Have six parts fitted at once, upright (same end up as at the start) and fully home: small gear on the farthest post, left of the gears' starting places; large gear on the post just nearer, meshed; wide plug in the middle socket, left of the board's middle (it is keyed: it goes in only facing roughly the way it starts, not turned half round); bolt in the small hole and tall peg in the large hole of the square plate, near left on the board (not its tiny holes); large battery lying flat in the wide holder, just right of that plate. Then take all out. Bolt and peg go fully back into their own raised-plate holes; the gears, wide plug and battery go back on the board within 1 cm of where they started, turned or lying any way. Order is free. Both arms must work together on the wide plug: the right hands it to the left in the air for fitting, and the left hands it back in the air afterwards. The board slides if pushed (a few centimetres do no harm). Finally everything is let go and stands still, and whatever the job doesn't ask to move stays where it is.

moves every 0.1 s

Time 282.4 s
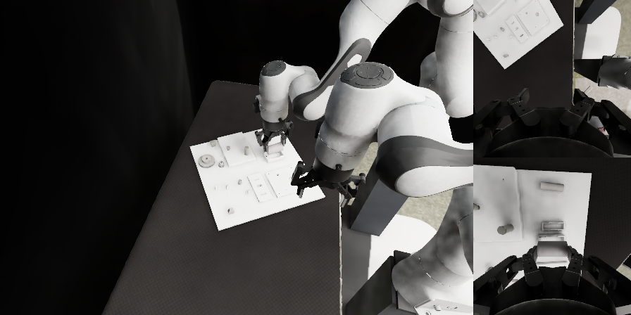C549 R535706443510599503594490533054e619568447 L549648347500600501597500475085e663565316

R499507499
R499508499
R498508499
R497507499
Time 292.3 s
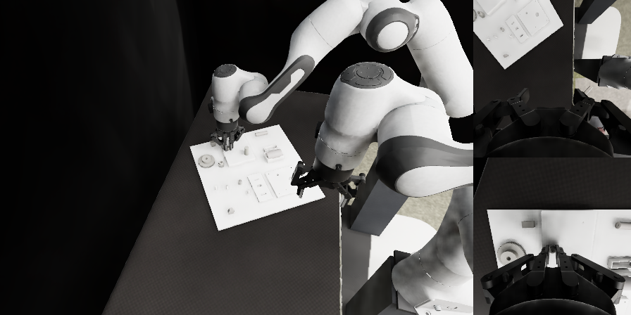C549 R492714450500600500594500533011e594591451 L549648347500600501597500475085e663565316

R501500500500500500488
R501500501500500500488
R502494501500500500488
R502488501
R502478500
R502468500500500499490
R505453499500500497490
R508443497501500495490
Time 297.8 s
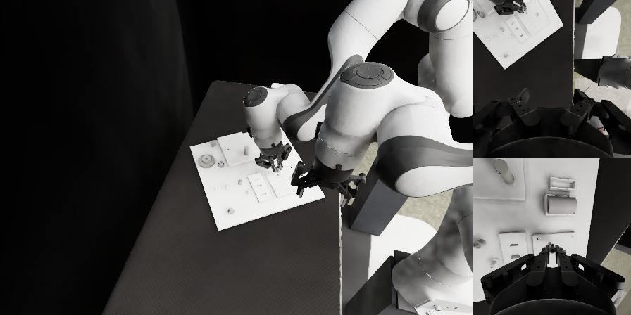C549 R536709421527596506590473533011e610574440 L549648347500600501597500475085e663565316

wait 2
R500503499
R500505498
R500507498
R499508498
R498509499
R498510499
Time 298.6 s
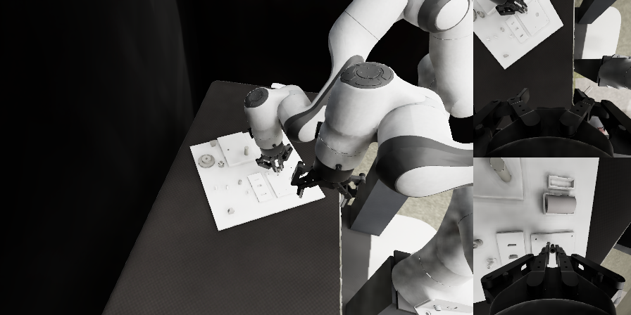C549 R537709420527596506590472533011e610574440 L549648347500600501597500475085e663565316

R497510499
R496511499
R494511498
R493511498
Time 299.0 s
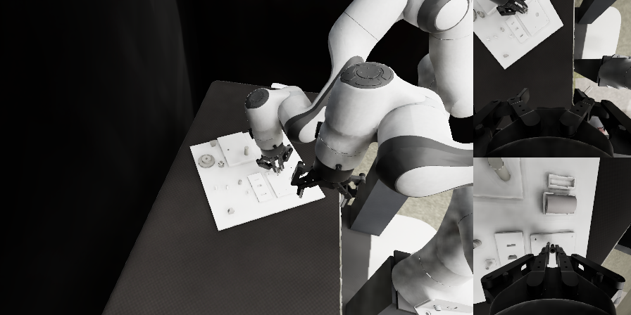C549 R537710420527596506590473533011e610574440 L549648347500600501597500475085e663565316

R492511498
R491511498
R491510498
R491509498
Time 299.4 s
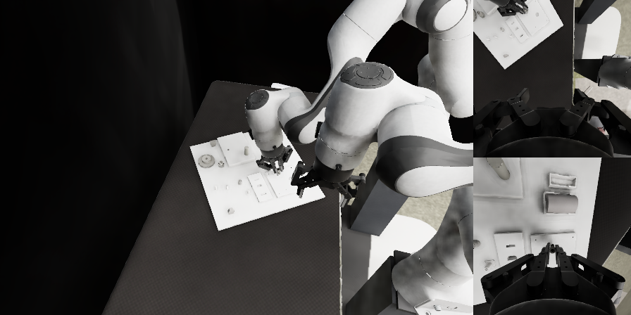C549 R537711420527596506590473533011e610575440 L549648347500600501597500475085e663565316

R491508498
R491508498
R492507498
R494506499
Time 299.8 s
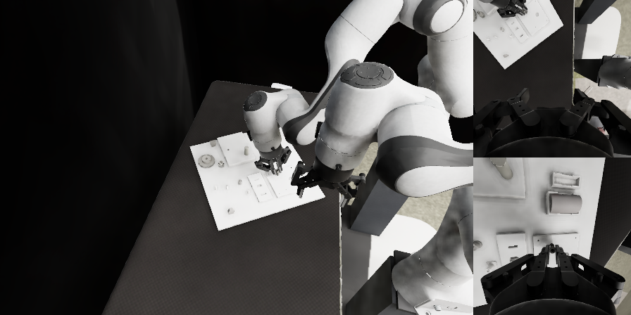C549 R536713420527596506590473533011e608576440 L549648347500600501597500475085e663565316

R496503499
R498502499
R498501499
R498500499
R500501499499500507490
R502501500497500513490
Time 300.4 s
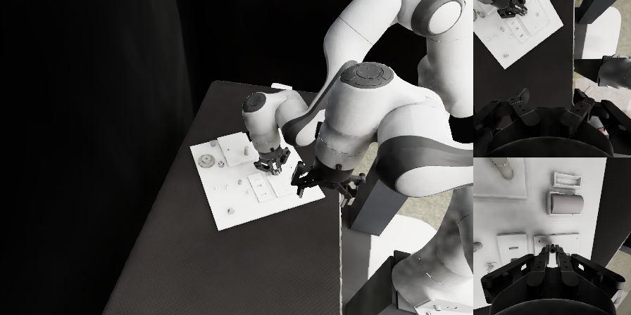C549 R536713420526596506591473533011e608576440 L549648347500600501597500475085e663565316

R503501500496499518490
R505502500495499522490
R505502501495500522490
R505503501496500521490
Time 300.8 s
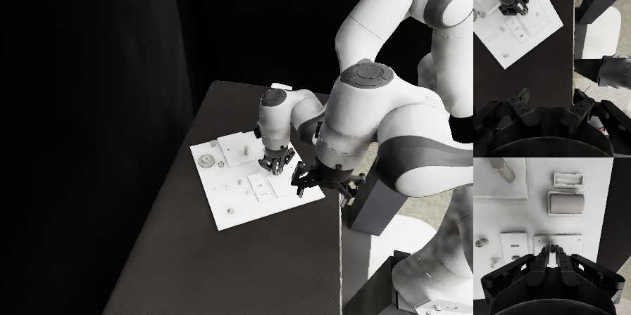C549 R537713420513599503593487534011e613572441 L549648347500600501597500475085e663565316

R505503501497500516490
R505503501497500512490
R504502500498500507490
R504502500499500505490
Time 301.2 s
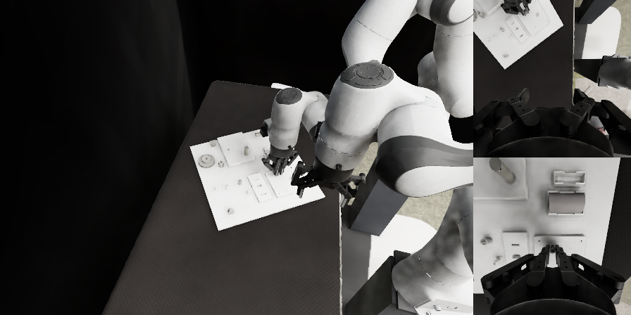C549 R537715420501600501594499534011e616570441 L549648347500600501597500475085e663565316

R503503500499500503490
R503504500499500503490
R503504500
R503504500
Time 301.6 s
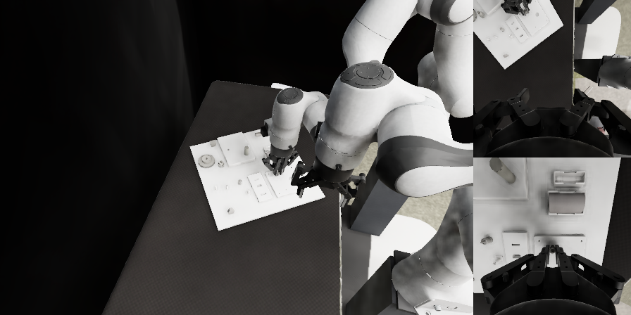C549 R537715420500600500594500534011e616570441 L549648347500600501597500475085e663565316

R503504500
R503504500
R503504500
R503504500
R503504500
R503504500
R502501500499500502540
R500499500499500502540
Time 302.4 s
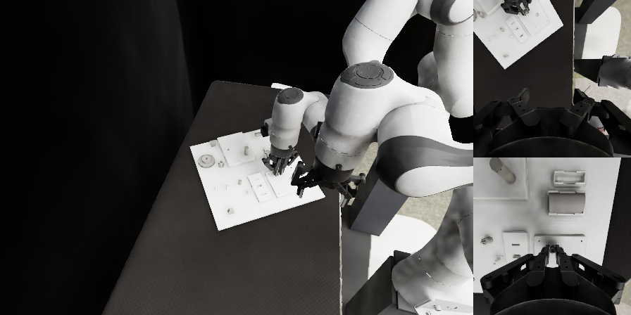C549 R537715420499600500594501534017e616570441 L549648347500600501597500475085e663565316

R500491500499500502540
R503483501500500501533
R503470502500500501524
R505459503500500500514
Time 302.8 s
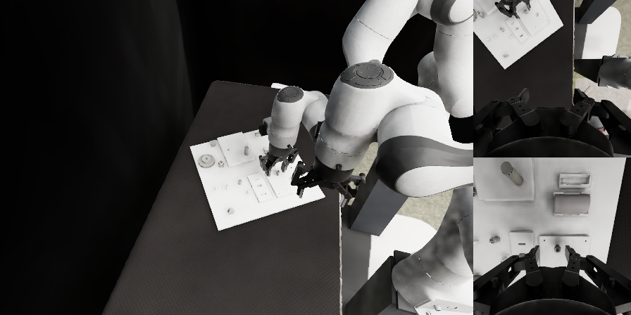C549 R534712420497600500594503534052e617570441 L549648347500600501597500475085e663565316

R497459513500500499505
R490463523
R487473527
R482483533499500496500
